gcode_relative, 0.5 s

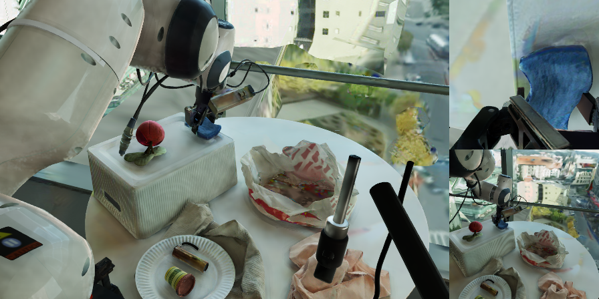R 744 261 178, 10 26 -96, -95 32 -1, 60. Camera -61 -297 714, 73 43 -53, 51 -86 0

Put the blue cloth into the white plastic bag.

G91 G1 X-3.1 Y-65.0 Z26.4 A0.0 B0.0 C-19.2 S20.7
